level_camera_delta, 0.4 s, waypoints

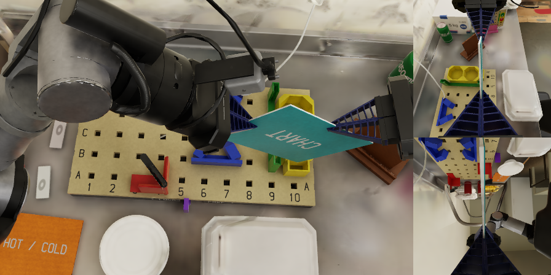R 210 546 215, -90 44 -1, 1 0 -100, 3. L 84 533 214, 76 65 1, 1 0 -100, 3. Camera 857, 3 94 34, 100 -3 0

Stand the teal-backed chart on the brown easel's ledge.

R500500499500500500531 L500501501500500500497
